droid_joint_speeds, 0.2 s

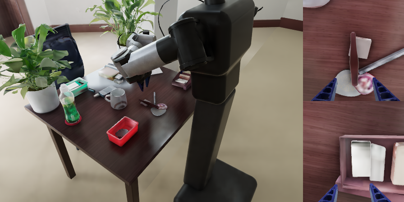R joints -35 -84 58 -118 -72 51 -53, 268 -290 102, 12 19 -98, 16 -97 -17, 42. L joints -63 27 -59 -91 58 93 11, 336 28 123, 4 0 -100, 13 -99 0, 49. Camera -315 841 843, 47 -63 -62, -81 -59 0

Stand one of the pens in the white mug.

[0.00, 0.00, 0.00, 0.00, 0.00, 0.00, 0.00, 0.60, 0.07, -0.08, -0.08, 0.20, -0.10, -0.16, 0.08, 0.54]
